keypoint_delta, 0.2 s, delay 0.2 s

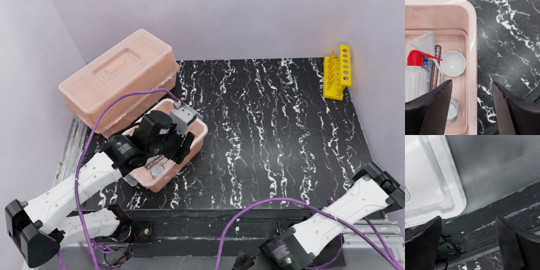R 104 819 37, -19 94 -28, -88 -4 48, 67. L -86 741 398, 50 66 56, 75 0 -67, 53. Camera 941, -3 86 50, 100 3 0

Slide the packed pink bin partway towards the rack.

R494508458528497499508503475 L500500500496500503503500497
